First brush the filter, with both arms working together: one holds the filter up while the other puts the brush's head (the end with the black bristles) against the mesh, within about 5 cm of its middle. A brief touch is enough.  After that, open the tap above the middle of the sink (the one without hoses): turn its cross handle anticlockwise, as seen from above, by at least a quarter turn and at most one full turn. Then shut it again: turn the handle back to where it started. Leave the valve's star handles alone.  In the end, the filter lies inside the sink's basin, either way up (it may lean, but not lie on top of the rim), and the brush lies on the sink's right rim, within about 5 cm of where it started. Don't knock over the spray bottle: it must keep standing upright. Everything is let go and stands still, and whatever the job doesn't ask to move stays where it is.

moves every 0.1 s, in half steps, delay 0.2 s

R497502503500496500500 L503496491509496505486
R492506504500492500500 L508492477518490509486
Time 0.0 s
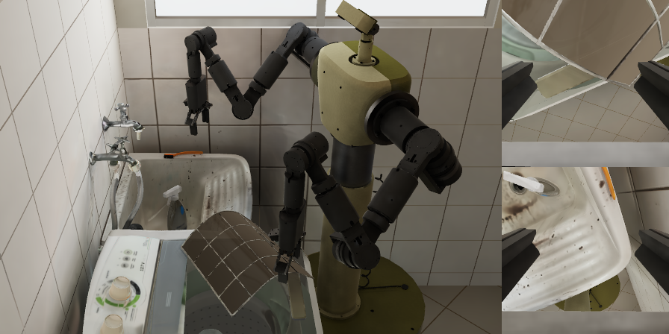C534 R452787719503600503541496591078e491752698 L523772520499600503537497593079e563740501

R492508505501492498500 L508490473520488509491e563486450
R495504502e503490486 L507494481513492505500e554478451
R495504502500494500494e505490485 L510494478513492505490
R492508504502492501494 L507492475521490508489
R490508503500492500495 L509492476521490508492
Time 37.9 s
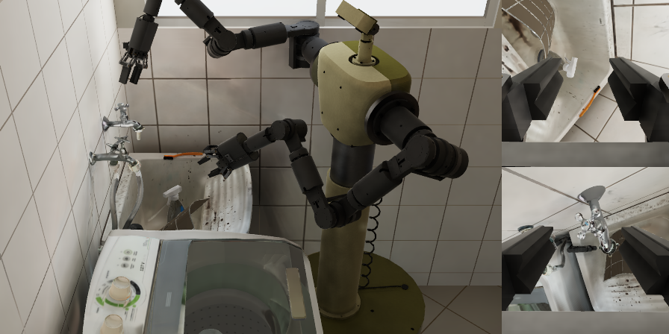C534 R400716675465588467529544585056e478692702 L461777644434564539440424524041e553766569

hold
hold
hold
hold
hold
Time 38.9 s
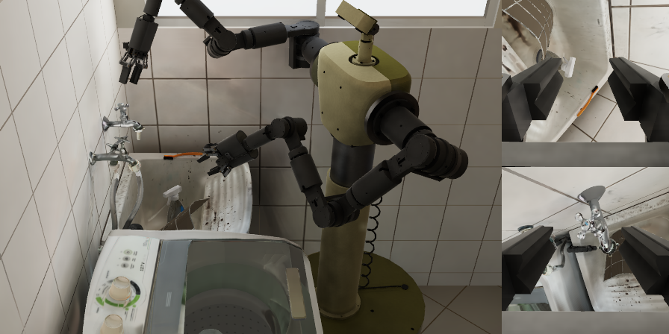C534 R400716675465588467529544585056e478692702 L461775644434564539439424523041e551765568

hold
hold
hold
hold
hold
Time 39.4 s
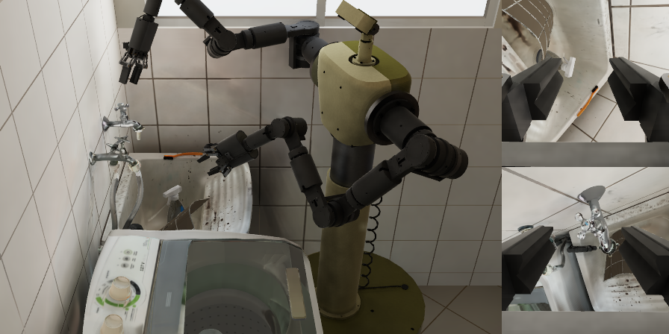C534 R400716675465588467529544585056e478692702 L461775644434564539439424523041e551765568

done
